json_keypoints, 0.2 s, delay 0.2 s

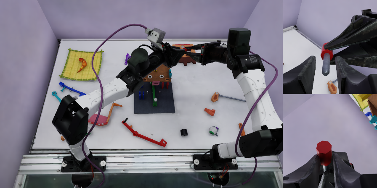R 371 -153 357, 66 58 -47, -60 3 -80, 16. L 363 -114 366, 58 -79 19, -78 -49 38, 27. Camera -164 54 954, 49 -2 -87, -2 -100 1
{"right": {"points": [292.1, -222.7, 414.2, 382.2, -153.4, 371.9, 360.8, -152.4, 343.0]}, "left": {"points": [292.5, -18.7, 343.5, 344.0, -125.1, 374.9, 381.1, -102.0, 356.8]}}

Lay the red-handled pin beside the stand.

{"right": {"points": [292.1, -222.6, 414.4, 377.5, -153.1, 365.6, 365.6, -152.6, 349.5]}, "left": {"points": [292.0, -21.8, 346.5, 344.6, -127.3, 378.8, 380.9, -104.5, 360.8]}}
